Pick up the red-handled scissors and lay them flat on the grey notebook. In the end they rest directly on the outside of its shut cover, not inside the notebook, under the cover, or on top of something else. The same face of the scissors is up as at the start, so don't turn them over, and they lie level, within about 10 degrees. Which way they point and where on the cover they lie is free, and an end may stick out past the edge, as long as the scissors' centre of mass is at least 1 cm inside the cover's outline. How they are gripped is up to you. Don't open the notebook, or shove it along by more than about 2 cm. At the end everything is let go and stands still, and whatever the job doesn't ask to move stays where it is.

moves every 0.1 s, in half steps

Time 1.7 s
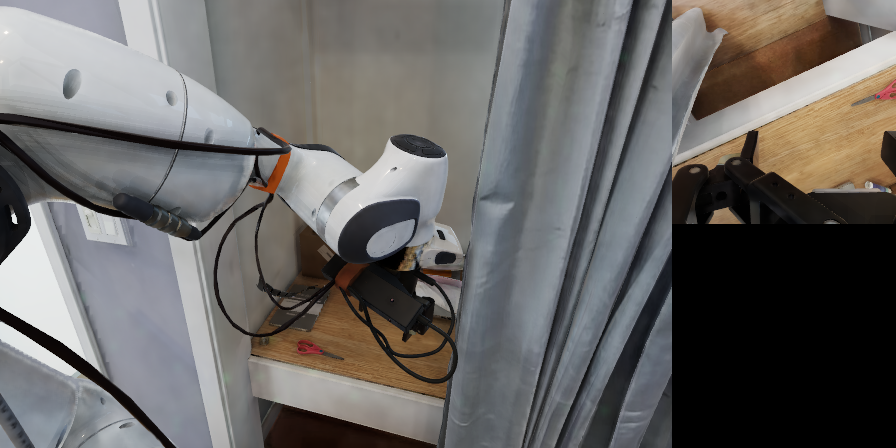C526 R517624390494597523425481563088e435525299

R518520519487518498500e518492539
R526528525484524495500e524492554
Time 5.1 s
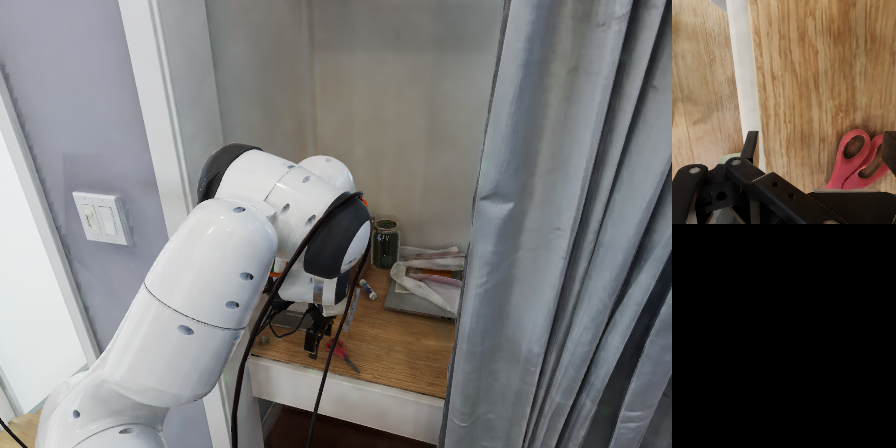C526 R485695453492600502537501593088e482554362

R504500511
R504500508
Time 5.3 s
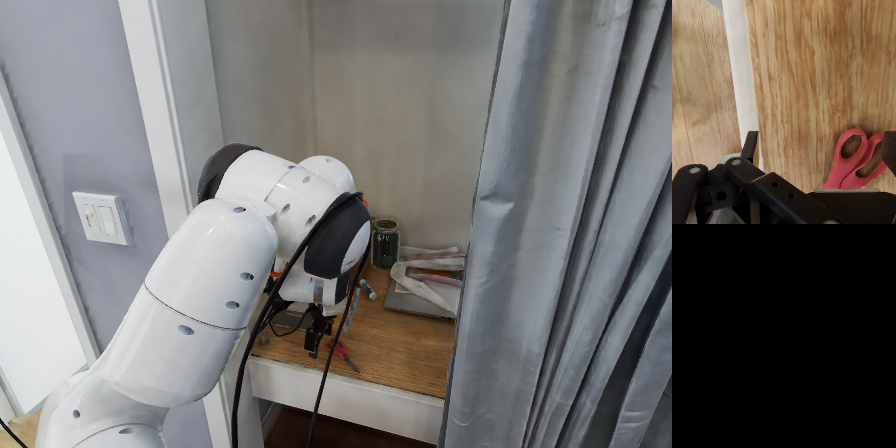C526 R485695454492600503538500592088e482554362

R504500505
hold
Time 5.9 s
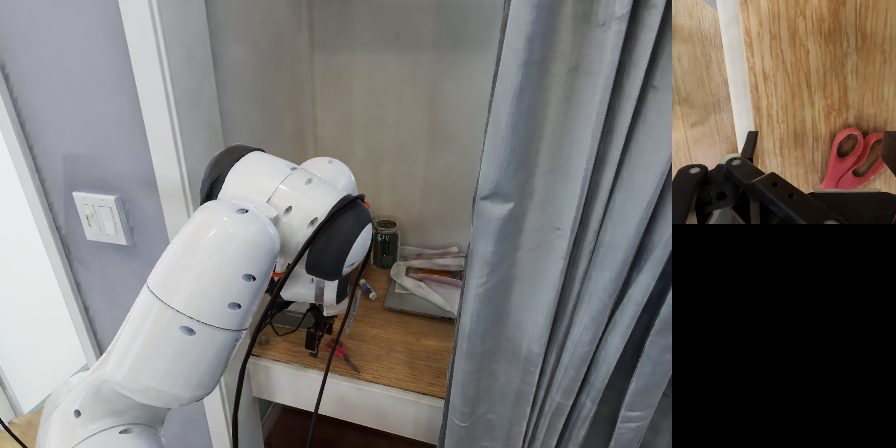C526 R486695454492600503539500592088e483555362

R511502498500512500500
R524504495500526500500
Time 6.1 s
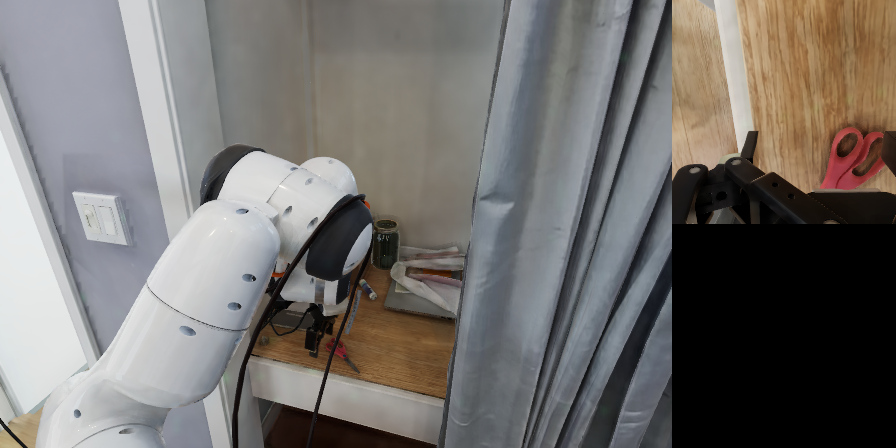C526 R486695455492600504541500591088e483555362

R535506494500536500500
R542508491500542500500
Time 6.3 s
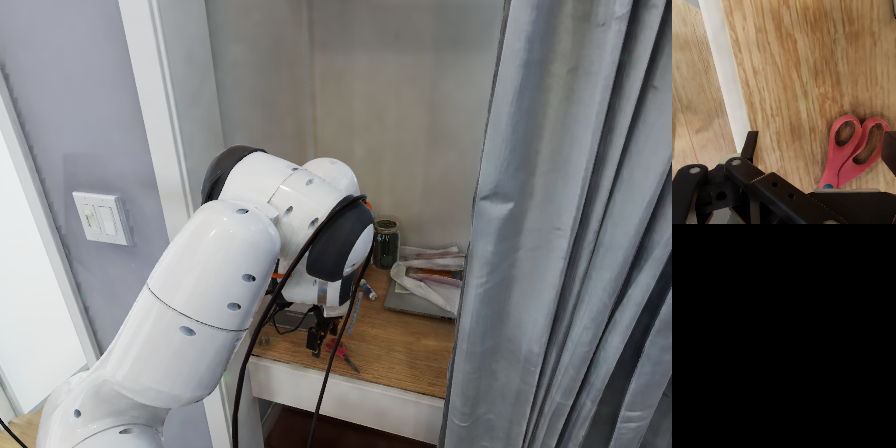C526 R489695454493600504549500587088e483555362

R542506491499544502500
R539506492499546502500
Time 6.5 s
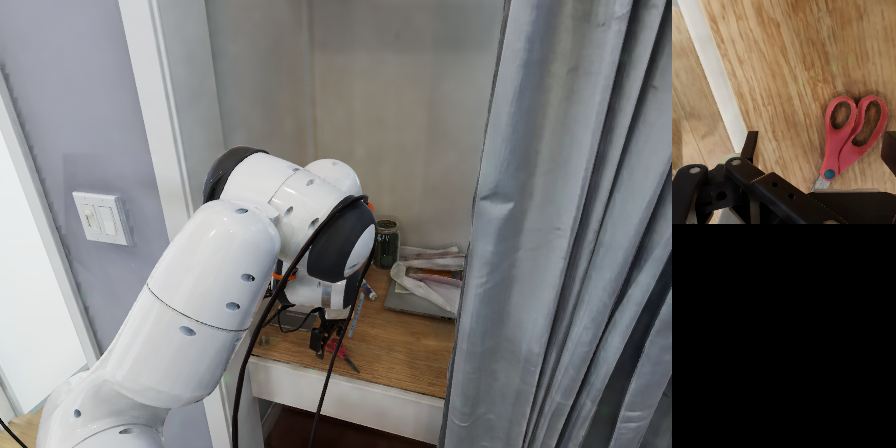C526 R492696453494600505559500581088e484555362

R538504493499546502500
R538504493499546502500
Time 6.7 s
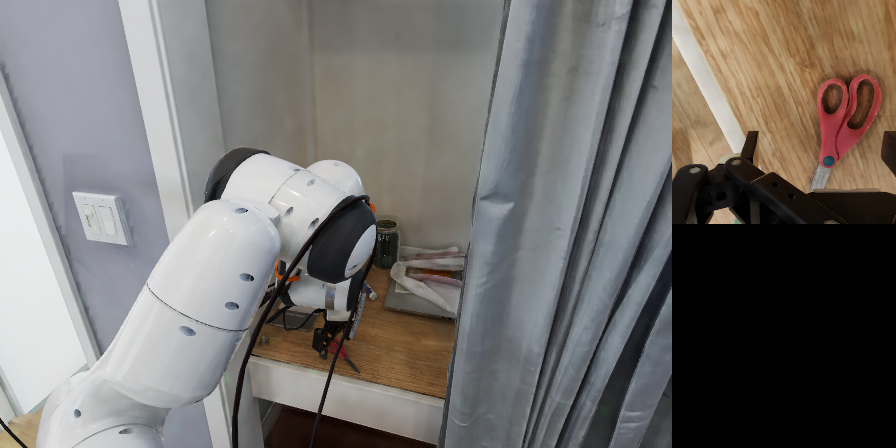C526 R496697453494600506568500573088e484555361

R525502497500532500500
R521502499500530500500
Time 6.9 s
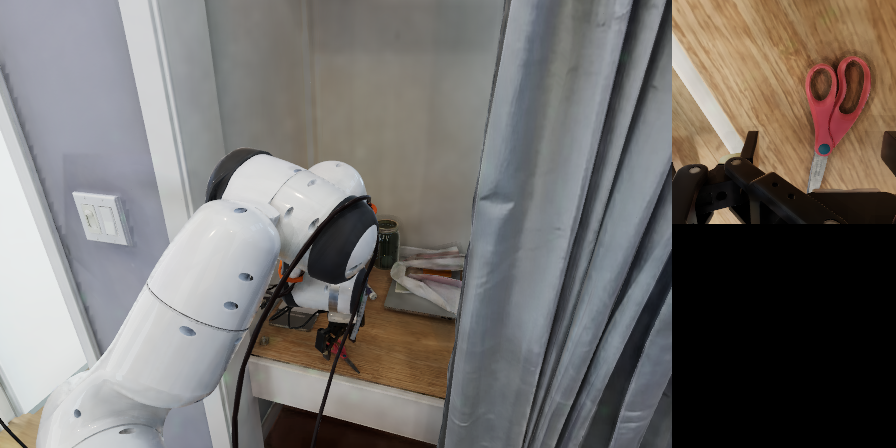C526 R498697452494600506574500567088e484555361

R518502499500528500500
R518502499500528500500
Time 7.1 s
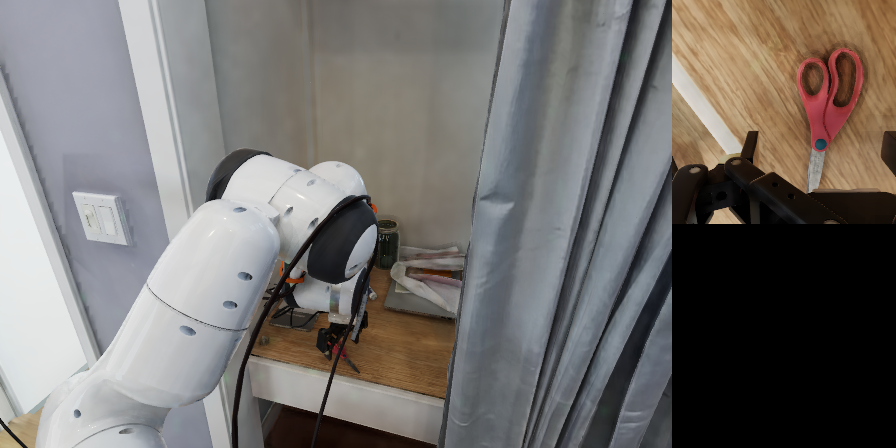C526 R500697452495600507578500562088e484555361

R514500498500522500500
R507504500500514500500
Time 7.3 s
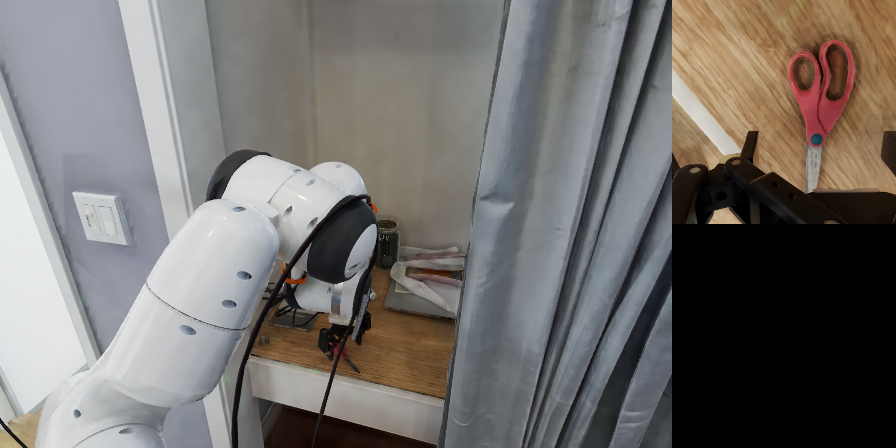C526 R501698452495600507581500558088e484556362

R502508501500508500500
R499514502
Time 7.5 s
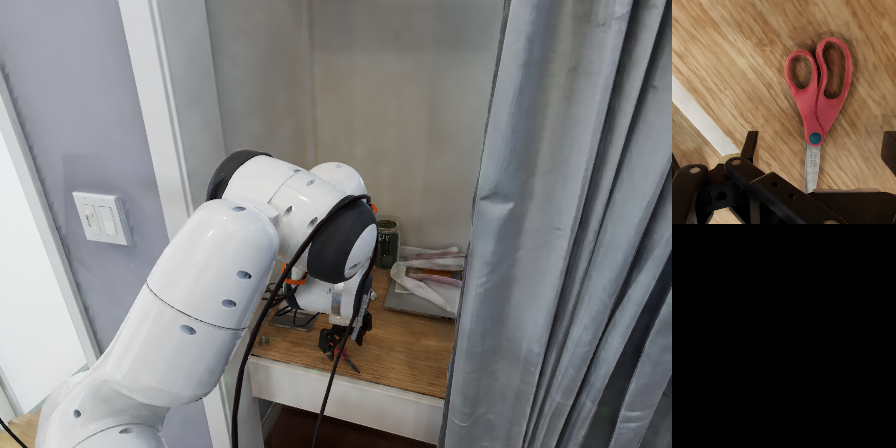C526 R501698452495600507582500557088e484556362

R499512502
R499512502
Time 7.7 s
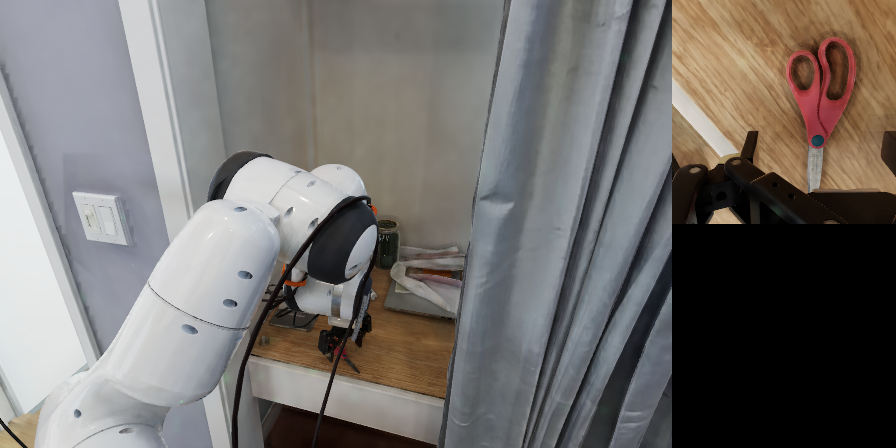C526 R501699452495600507582500557088e484556362

R500510503
R502506504498502499460
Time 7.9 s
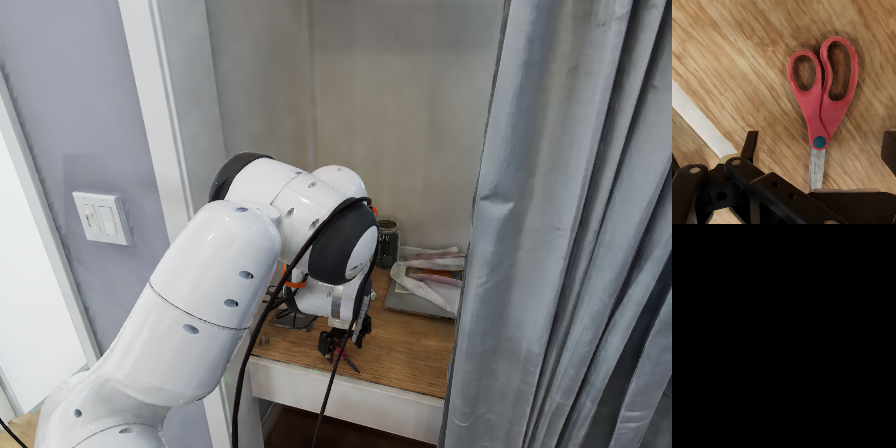C526 R501700451495600507582500557088e485557362

R502502504498502499460
R502500504498502499460
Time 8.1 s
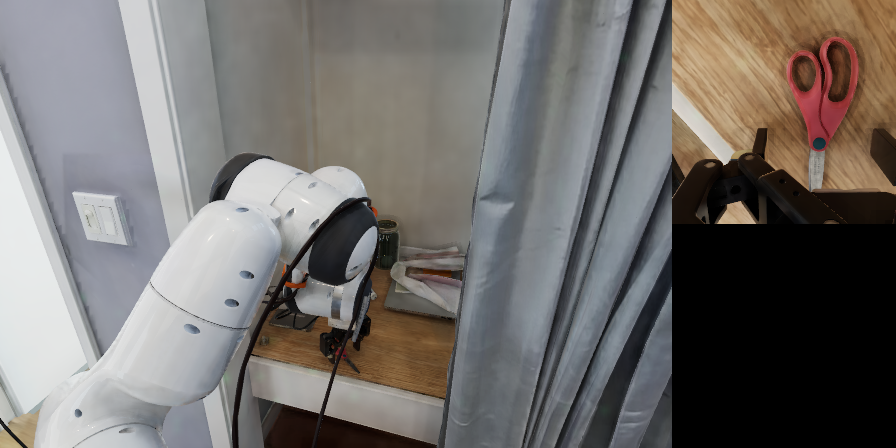C526 R501700452495600507582500557072e485557363

R500500503500502500460
R502500501500502500460
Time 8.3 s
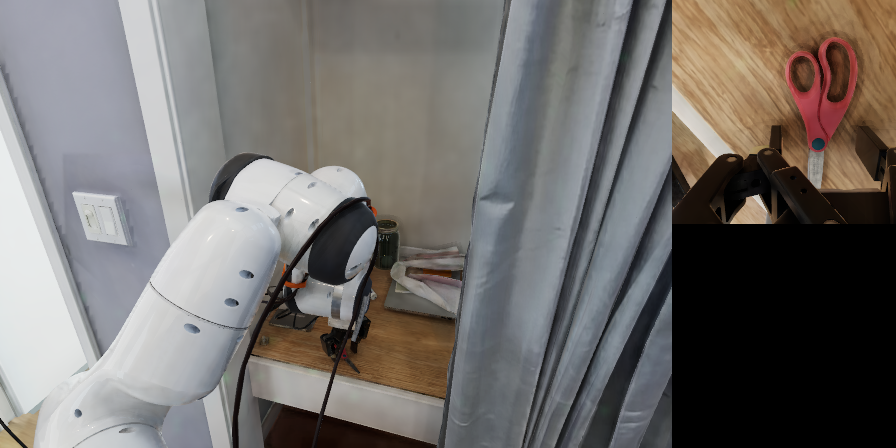C526 R501700452495600507583500556053e484557363

R500498503500502500460
R500498503500500500460
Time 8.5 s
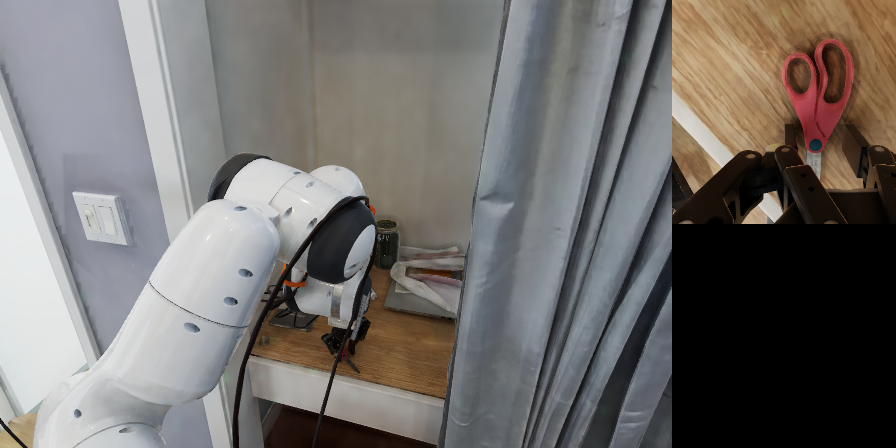C526 R501700452495600508583500556035e484557363

R498500499499498502461
R498496493497498500470
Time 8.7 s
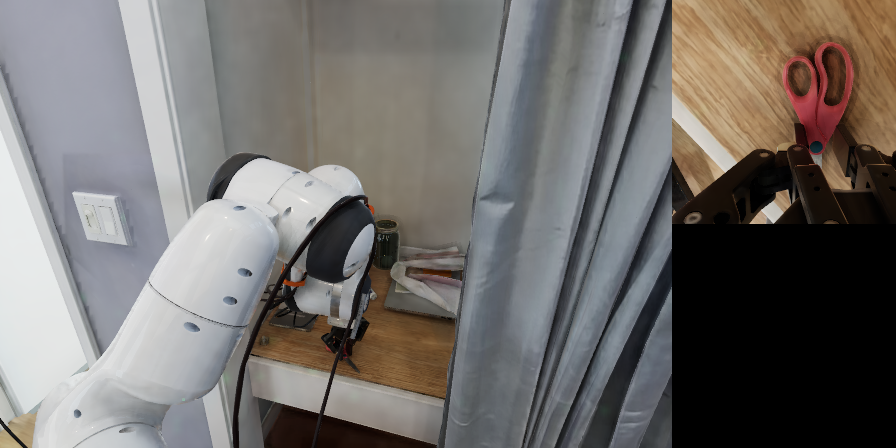C526 R501700453495600508583500556026e484557363

R499496492497498500475
R499496492497498500475
R499496492497498500475
R499496492
R499496492
R499496492
R499496492
R499496492
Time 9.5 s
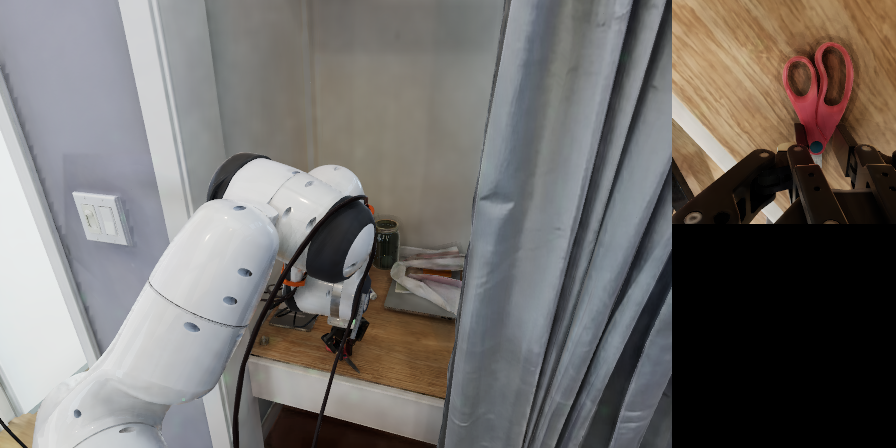C526 R501700453495600508583500556026e484557363

R500496493
R499496494
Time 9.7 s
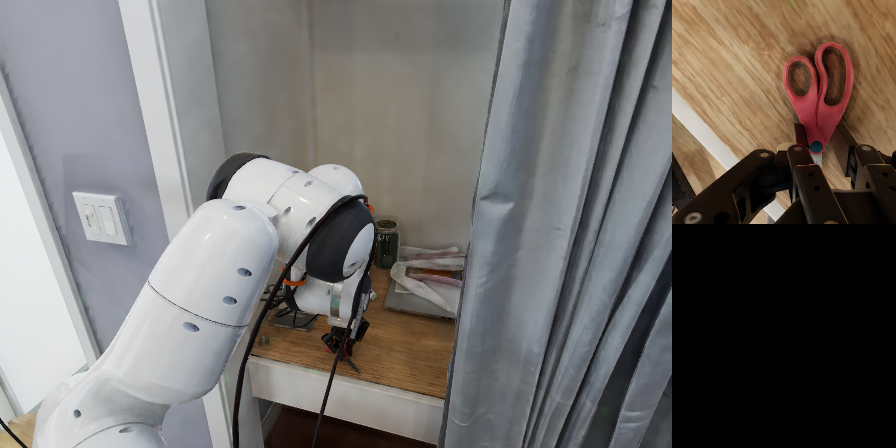C526 R501700452495600507583500556026e484557363

R500496497
hold
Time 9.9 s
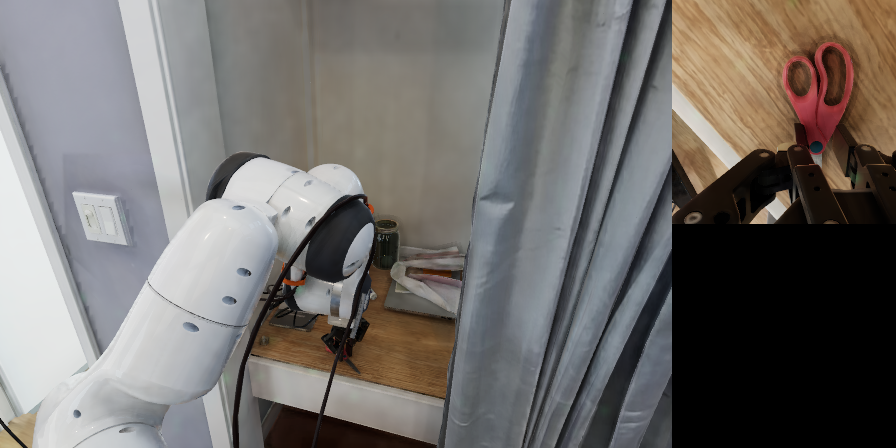C526 R501700452495600506583500556026e483557363

hold
hold
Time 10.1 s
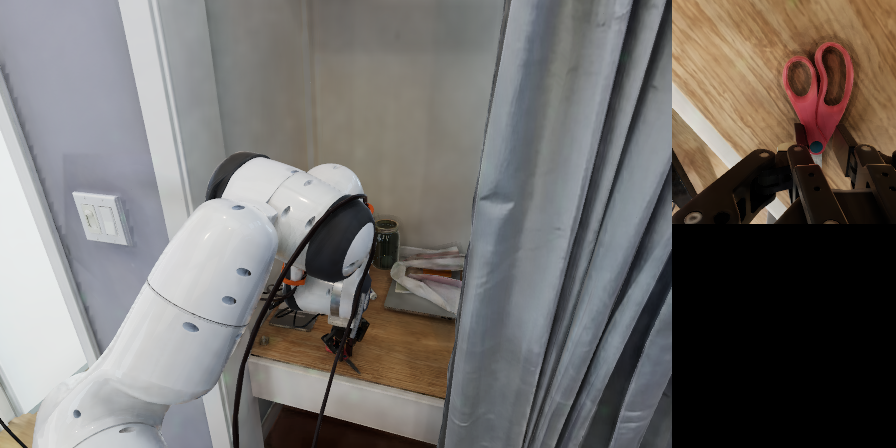C526 R501700452495600506583500556026e483556363

R496476509
R491456516
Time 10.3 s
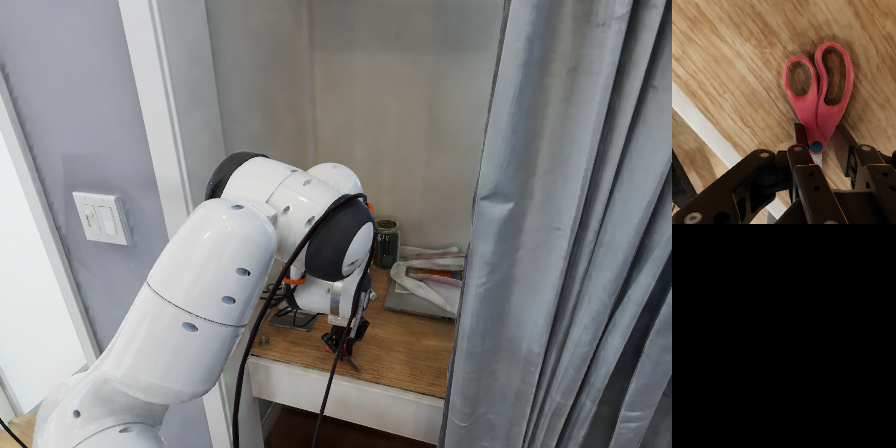C526 R501699452495600506583501556026e483556363

R476440542503488502490
R464432568503476502490
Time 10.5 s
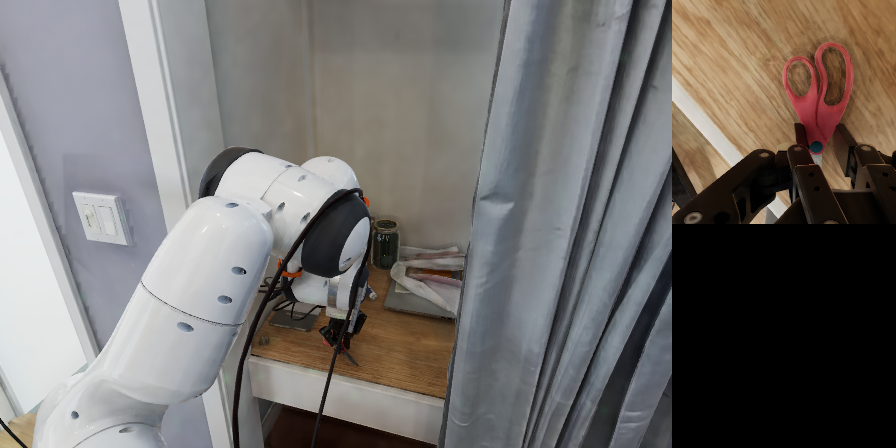C526 R499694455495600507581500559026e482554363

R460446583505470504490
R459464590504468505490
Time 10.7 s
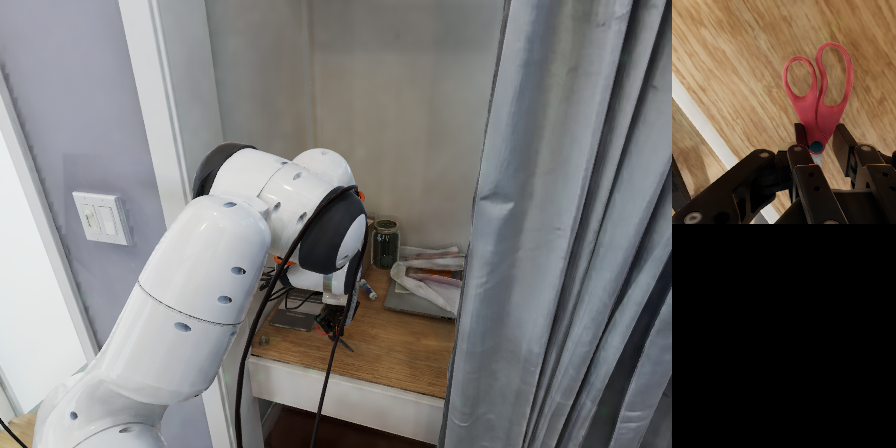C526 R495688461494600507575500566026e481554363

R465482586504470505490
R464498591504470505490
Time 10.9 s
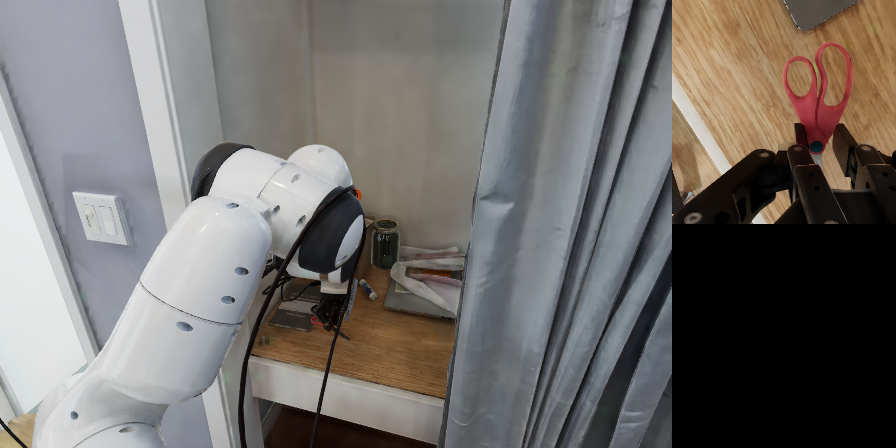C526 R492685466493599507570500572026e480554364

R462510597504468508490
R465516596504470508490
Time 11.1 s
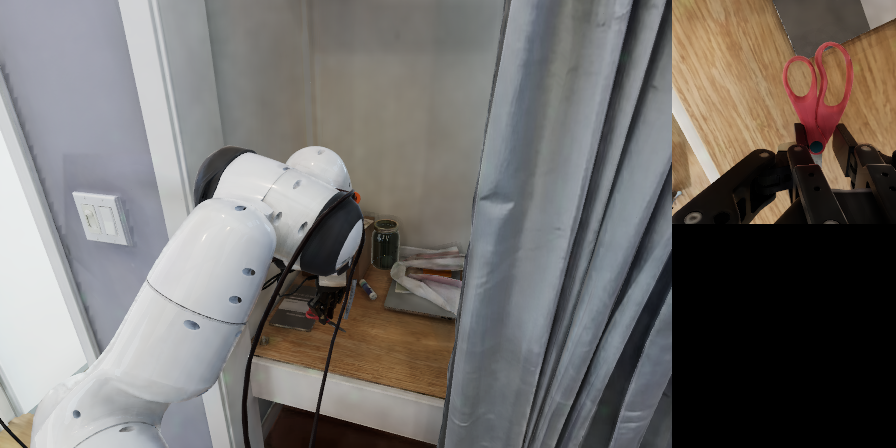C526 R488684472491599507563501578026e480557367

R464520601505470506490
R467524603504470505490
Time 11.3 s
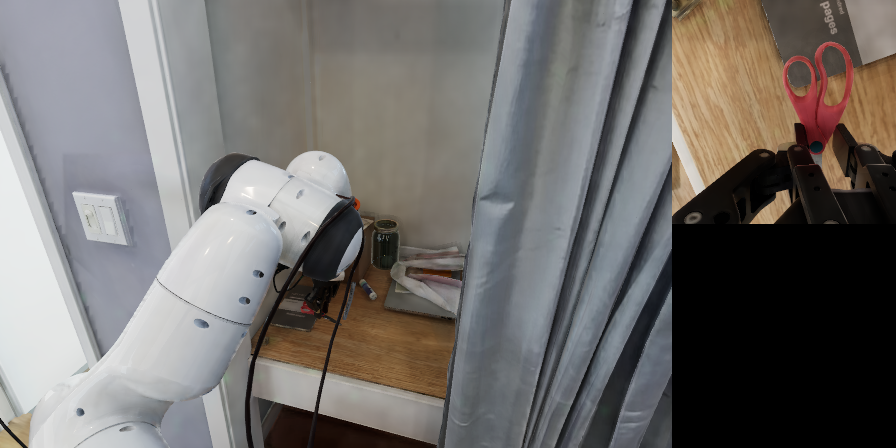C526 R484684477488599507557501582025e480561370

R468526601504470505490
R470530603505470504490
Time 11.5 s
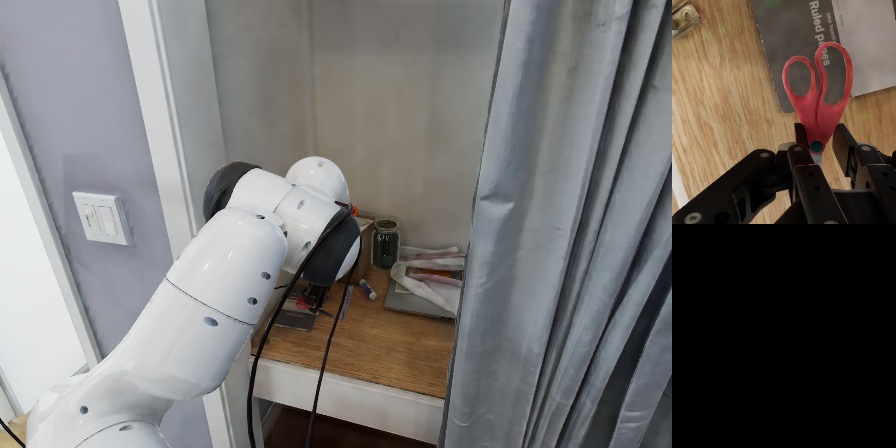C526 R480684484486599506549501587025e479565373

R471534604505470504490
R476536597503472502490
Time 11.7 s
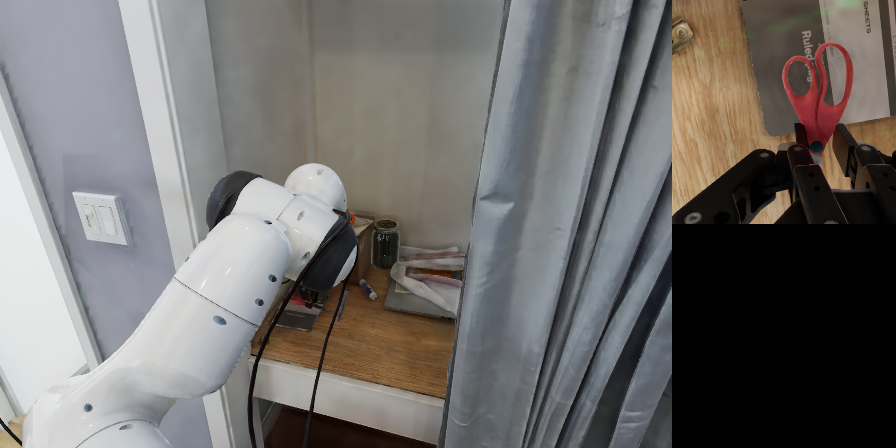C526 R477684490484599506542501591025e479570377

R483544588503482500490
R493548575503492500490
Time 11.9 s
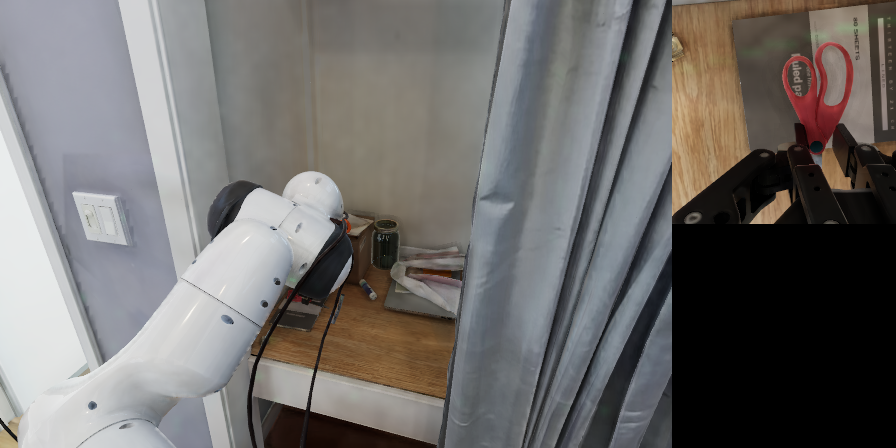C526 R474686495483598505537501593025e477575380

R500550563
R508544546
